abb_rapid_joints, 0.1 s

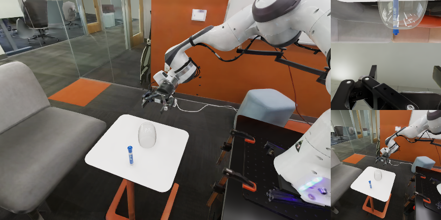R joints -59 68 37 -90 30 101 -139, 561 -38 184, 1 98 -19, -100 1 0, 88. Camera 309 429 593, 29 -74 -61, -91 -41 6
MoveAbsJ [-59.1,67.8,36.9,-90.2,30.5,100.7,-138.8], vmax, fine, tool0;
g_MoveTo 88.2;

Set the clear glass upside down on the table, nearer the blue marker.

MoveAbsJ [-59.0,68.3,36.9,-89.4,30.5,100.4,-138.9], vmax, fine, tool0;
